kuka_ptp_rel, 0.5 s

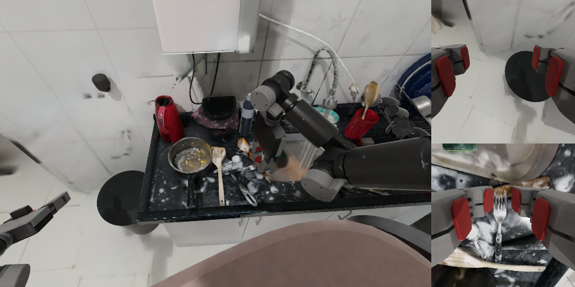R joints -58 94 -112 77 9 -109 -59, 432 -393 23, -1 0 -100, -99 15 1, 35. L joints -89 -92 109 -91 23 46 -31, 614 425 18, 74 3 -68, 3 -100 0, 106. Torso joints 101. Base. Head -24 52. Camera 71 -30 766, 57 -25 -78, -41 -91 0

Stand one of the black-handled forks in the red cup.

R: PTP_REL {A1 3.64, A2 8.70, A3 -4.69, A4 -9.76, A5 -2.50, A6 3.82, A7 8.66}
R: GRIP(33.6)
SET_base({forward 0.0, left 0.0, turn_left -0.05})
